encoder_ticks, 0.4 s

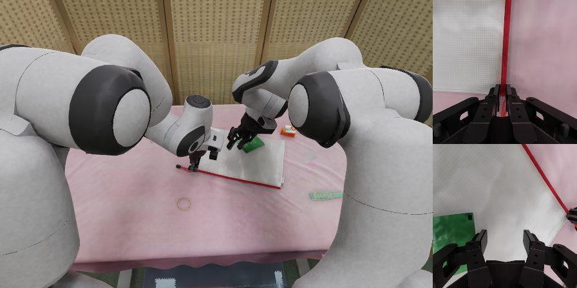R joints 4 36 4 -105 30 127 92, 581 -93 43, -22 41 -89, -43 78 46, 50. L joints -17 22 -4 -133 14 154 22, 485 63 31, 3 7 -100, -98 18 -2, 8. Camera -56 7 795, 65 -2 -76, -1 -100 3
2092,2462,2088,855,2388,3490,3097,50,1857,2299,1998,537,2208,3801,2297,8

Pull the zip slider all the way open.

2083,2516,2086,942,2348,3423,3062,50,1889,2209,2002,416,2192,3823,2299,0
